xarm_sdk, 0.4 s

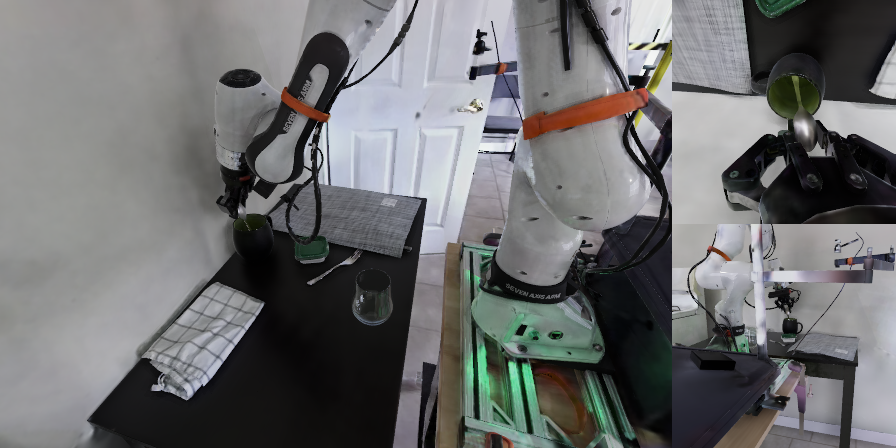R 634 -59 157, 34 -17 -92, 3 98 -17, 34. Camera 177 513 572, 27 -78 -56, -95 -31 -3
arm.set_servo_cartesian([634.1, -58.6, 157.0, -169.3, 19.8, -177.9])
arm.set_gripper_position(330)

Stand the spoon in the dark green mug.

arm.set_gripper_position(533)
